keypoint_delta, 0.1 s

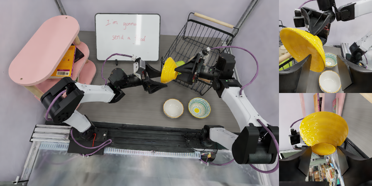R 178 611 425, -89 18 43, 21 98 1, 58. L 109 611 387, 96 -26 6, 3 -10 -99, 53. Camera 887, 0 89 46, 100 0 0

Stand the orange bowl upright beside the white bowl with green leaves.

R500500500508540500492460499 L500500500500500505500500496
